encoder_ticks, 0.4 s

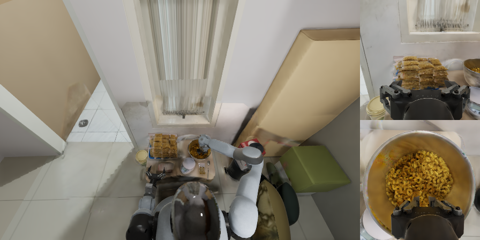R joints 15 60 -79 74 146 -36 52, 565 -153 60, 13 1 -99, 2 -100 0, 22. L joints 105 -79 -33 -128 -9 14 4, 417 209 184, 95 -13 -29, -14 -99 -2, 102. Camera -66 34 1312, 64 -1 -77, -3 -100 -2
2224,2730,1146,2890,3711,1634,2634,22,3237,1151,1668,594,1948,2210,2093,102

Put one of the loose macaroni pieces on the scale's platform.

2216,2745,1135,2862,3699,1628,2612,21,3237,1151,1668,594,1948,2210,2093,102
